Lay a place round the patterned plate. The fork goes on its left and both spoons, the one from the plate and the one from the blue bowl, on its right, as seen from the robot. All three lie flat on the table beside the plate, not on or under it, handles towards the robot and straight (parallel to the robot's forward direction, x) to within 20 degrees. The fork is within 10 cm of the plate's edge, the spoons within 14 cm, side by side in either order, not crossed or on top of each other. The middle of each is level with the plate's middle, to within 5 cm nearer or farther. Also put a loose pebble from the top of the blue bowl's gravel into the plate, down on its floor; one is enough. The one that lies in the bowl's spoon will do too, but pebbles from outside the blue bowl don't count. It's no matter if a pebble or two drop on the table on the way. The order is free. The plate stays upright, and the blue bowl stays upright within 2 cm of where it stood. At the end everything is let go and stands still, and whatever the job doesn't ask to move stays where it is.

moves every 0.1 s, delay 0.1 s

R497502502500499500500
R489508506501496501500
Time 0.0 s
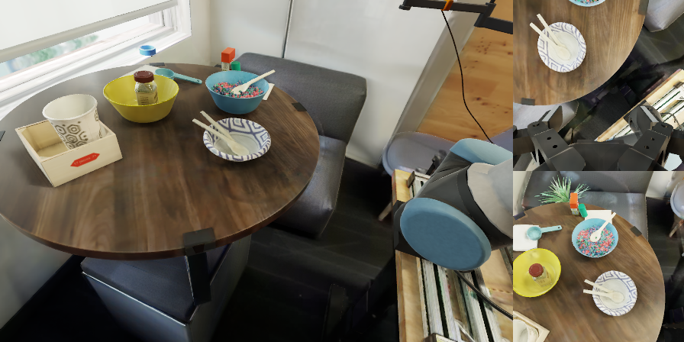C542 R532516374502600499589499545085

R477516511502492503500
R466526515502488504500
R456535518503485505500
R450543518503482505500
R446549516504480506500
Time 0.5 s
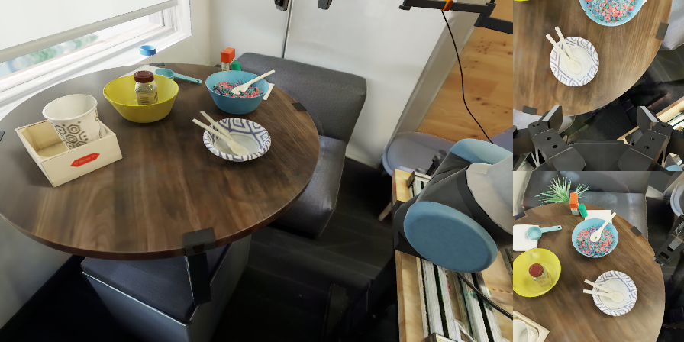C542 R519524380496600503581502558085

R445553512504479506500
R445556507505478506500
R448556502505478506500
R453555497505478506500
R459552494505480505500
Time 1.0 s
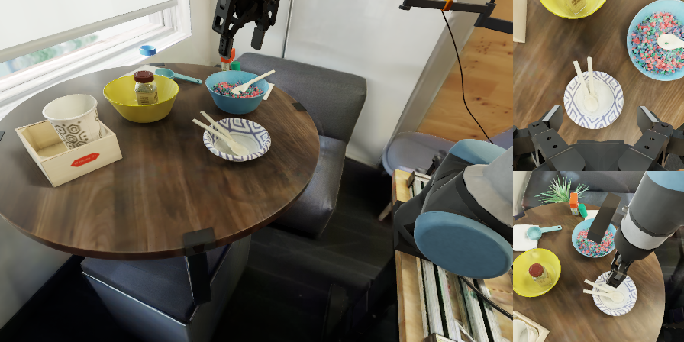C542 R494546385484598508558503582085

R466547491505482504500
R474540491504486504500
R482531491503489503500
R490521494501493501500
R497512496500496500500
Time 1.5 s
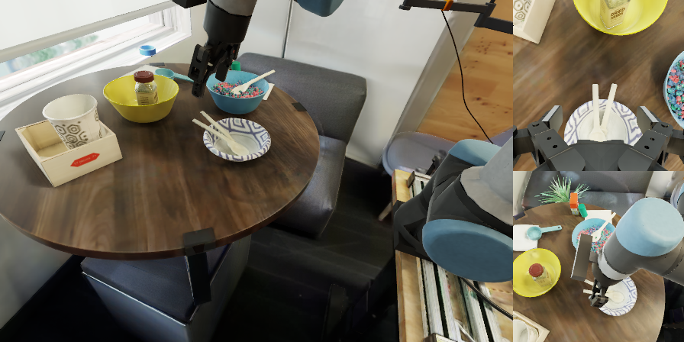C542 R480563382474596510537500593085

R501506498
R502504498
R501503498
R501503499
R501503499
R501502499
R501502499
hold
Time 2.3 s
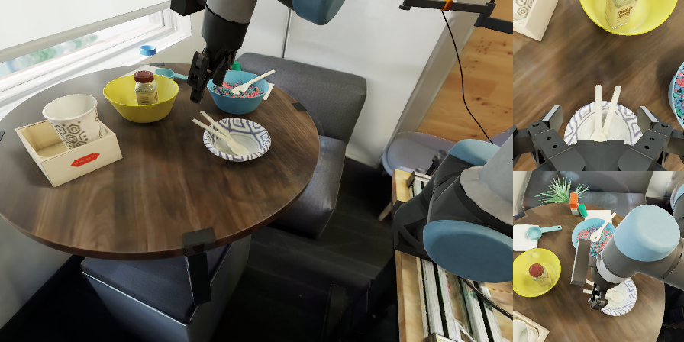C542 R480565382474596510535500594085

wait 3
R499505500500500500460
R497510501500500500460
R495514501500500500460
R495514501500500500460
R495514501500500500466
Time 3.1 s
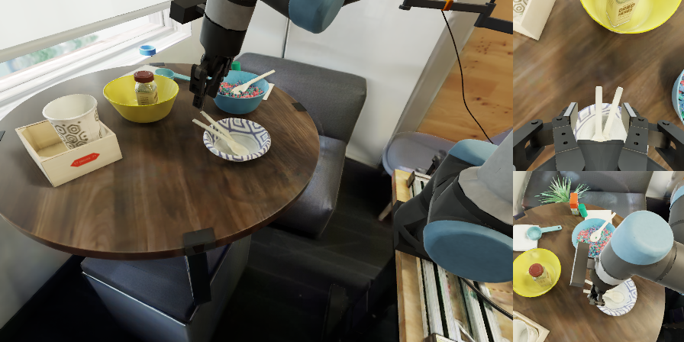C542 R479568382474596509535500594046

R496514501500500500476
R495514501500500500491
R496513501
R495513501
R496514501
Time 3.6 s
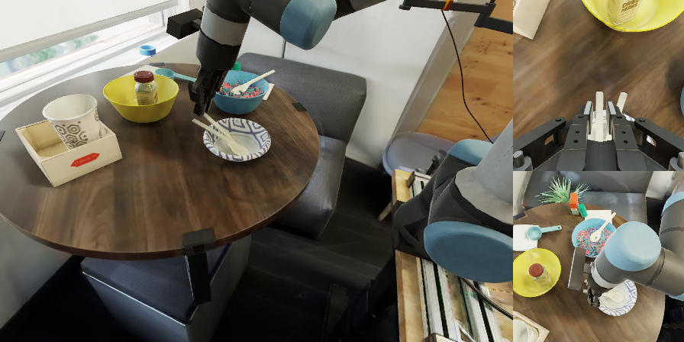C542 R477574382474596509535500594017

R495514501
R496514502
R496514502
R497514501
R498509501
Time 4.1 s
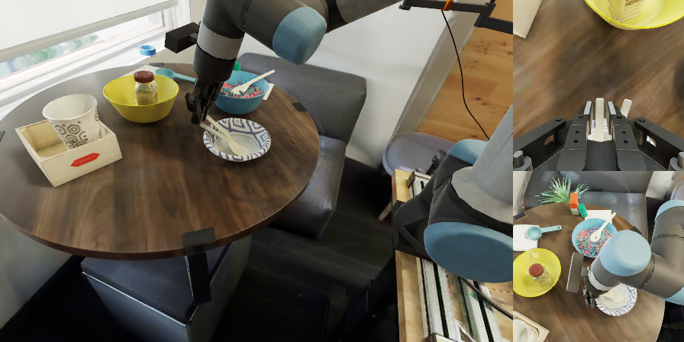C542 R475581383474596509535500594017

R499505500
R499501501501500500483
R499501501501500500483
R500500501500500500485
R500500500500500500491
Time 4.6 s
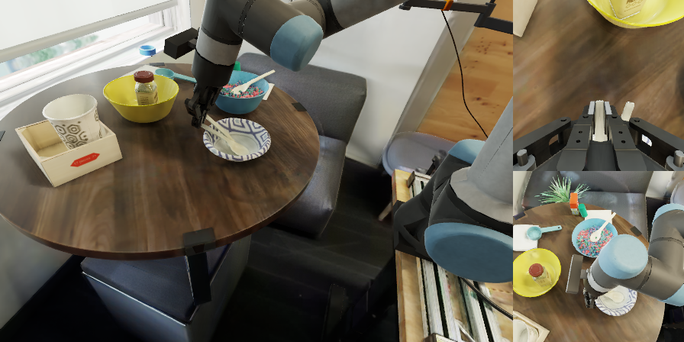C542 R475583383474596510535500594009

R500488500498500494491
R501476500496500488491
R518465505495494484491
R536464509495489485491
R550462513497483487491
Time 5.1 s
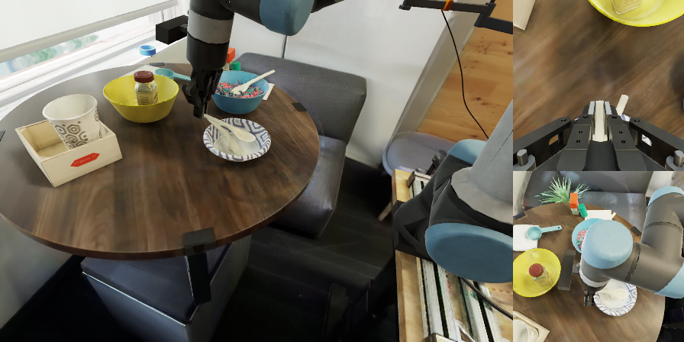C542 R478575384488599504531500595009

R551462514498481489491
R533474510500463494491
R514487506500447498491
R499496502500435501491
R499497502501435501491
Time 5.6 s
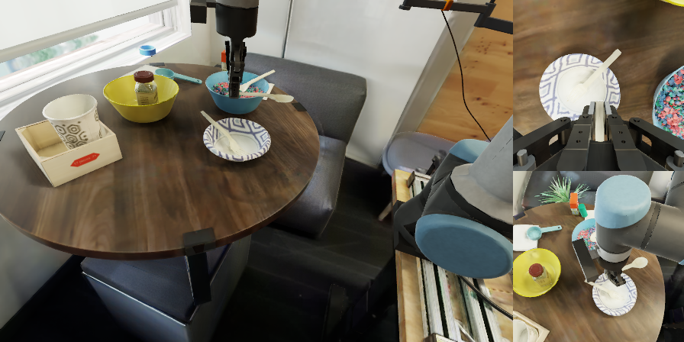C542 R494565387500600499477501597009

R499497501501435501491
R499497501501435500491
R499497500500458500491
R499498501500482500491
R499498501
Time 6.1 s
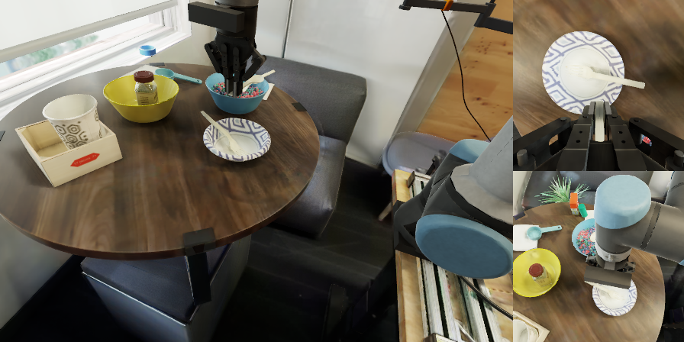C542 R494564387500600500411500545009

R500498501
R500498501
R500498501
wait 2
R501499500500492500491
R503500501501484500491
R506502501501477500491
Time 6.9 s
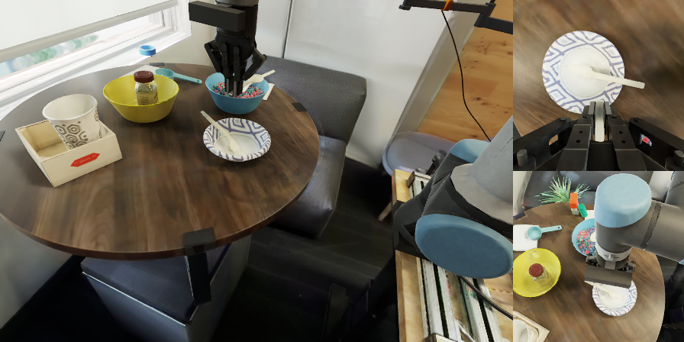C542 R494564387500600500409500541009

R509504502501477500491
R512505502501478500491
R514506503501478500491
R515506502502478500491
R515507502501477500491
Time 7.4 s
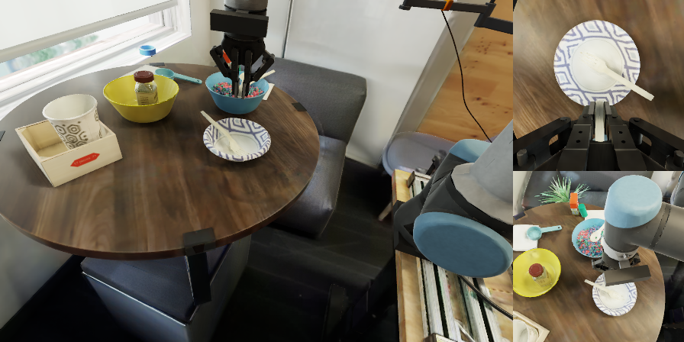C542 R498566388500600502400500507009

R515507502502478500491
R515508503501478500491
R515507502501478500491
R515507502501477500491
R515507502501477500491
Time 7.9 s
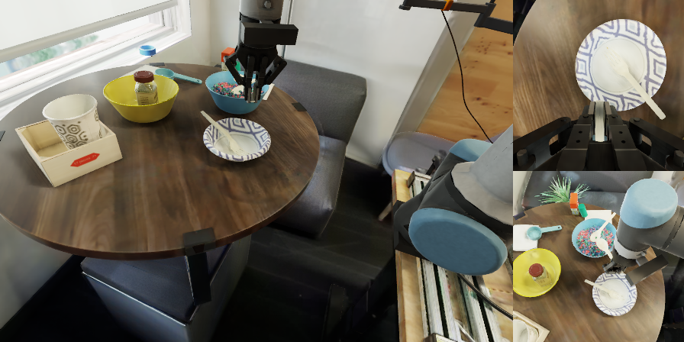C542 R504568390499600503404500472009

R514508502501478500491
R514508502501478500491
R514508502501478501491
R515508502501477501491
R515508502501478501491
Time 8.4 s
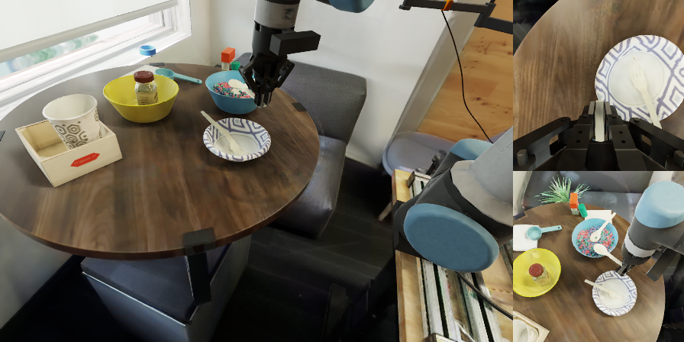C542 R510571391497600505419500441009

R514509501501477501491
R514509501501478501491
R513509501500477501491
R514509502500478501491
R513510502500477501491
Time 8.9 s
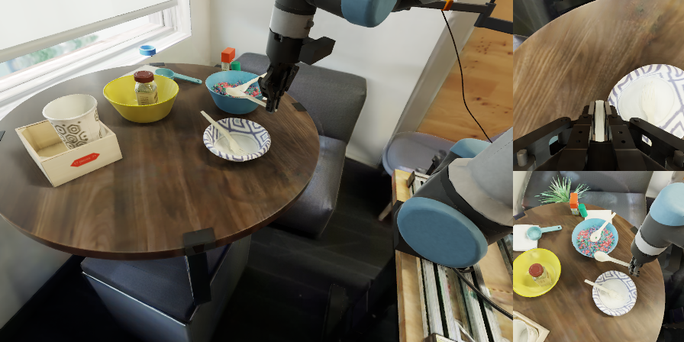C542 R517575392494600504445500417009

R513510502501478501491
R512510501501486500491
R513511501500494500491
R512512501
R511513502
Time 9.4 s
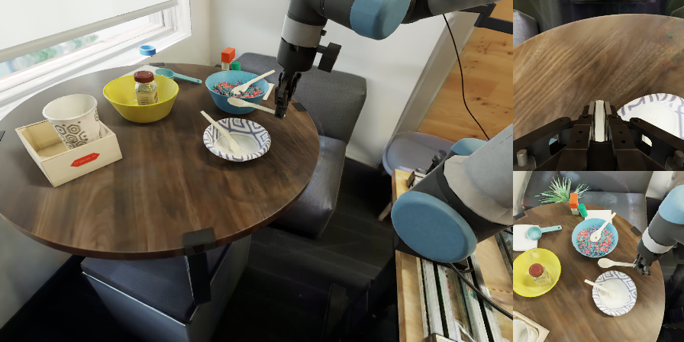C542 R522579393492600503465500406009

R508514502
R506515501
R502517501
R500518500
R499519501
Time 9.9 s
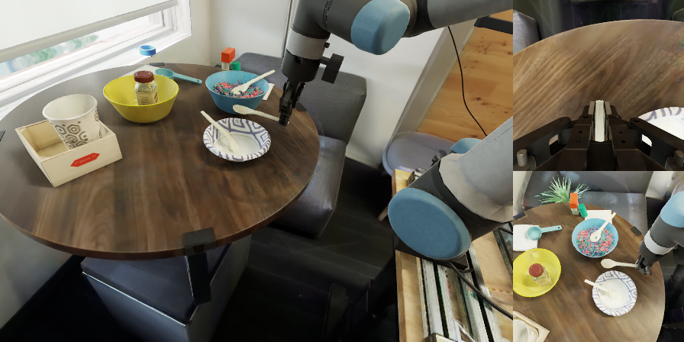C542 R525584394492600503465500406009

R499518500
R498519500
R498519500
R499514500500500500516
R500508499500500500516
